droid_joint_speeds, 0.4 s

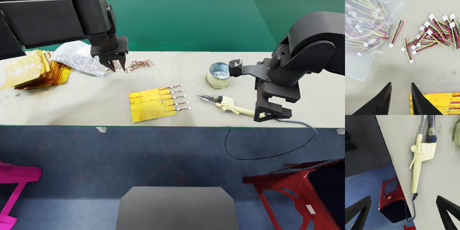R joints -73 52 84 -119 -77 7 88, 443 -193 106, 0 0 -100, 96 -28 0, 99. L joints 80 -35 -95 87 104 61 -64, 614 210 58, 4 0 -100, 17 -98 1, 29. Torso joints 120. Base. Camera 217 26 426, 50 0 -86, 1 -100 0

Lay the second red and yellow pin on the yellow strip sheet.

[0.00, 0.00, 0.00, 0.00, 0.00, 0.00, 0.00, 0.00, -0.12, 0.18, 0.17, -0.27, 0.09, 0.35, 0.10, 0.84, 0.000, 0.000, 0.000, 0.000]
